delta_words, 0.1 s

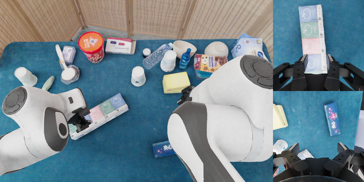R 140 591 144, -17 98 1, -4 0 -100, 85. L -202 722 177, 24 96 12, 43 1 -90, 41. Camera 848, 0 93 37, 100 0 0

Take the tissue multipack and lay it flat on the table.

R right 1 tipaway 0 L left 16 down 24 ccw 3 tipleft 1 open 40
